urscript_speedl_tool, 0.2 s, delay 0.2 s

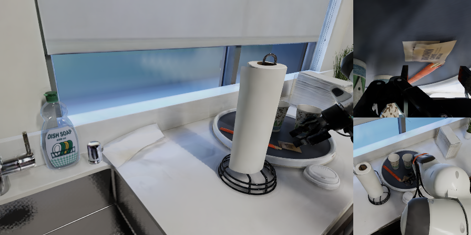R 416 360 668, -68 70 21, -30 -1 -95, 68. Camera 416, 2 41 91, 100 -5 0

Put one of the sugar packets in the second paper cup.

speedl(in_tool([0.001, -0.002, -0.002, 0.00, 0.00, 0.00]), a=5)
rq_move(48)
